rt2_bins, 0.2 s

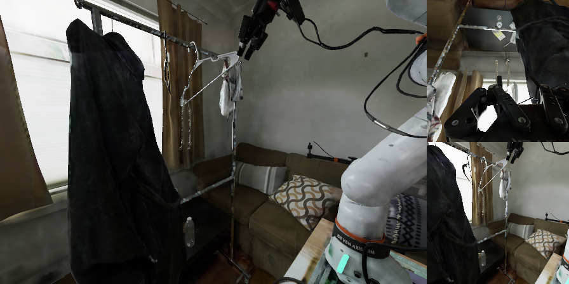R 352 205 1076, 52 9 -85, -18 98 0, 48. Camera -32 646 862, 78 -60 -19, -61 -79 0

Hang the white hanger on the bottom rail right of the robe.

0 140 130 123 128 131 127 136
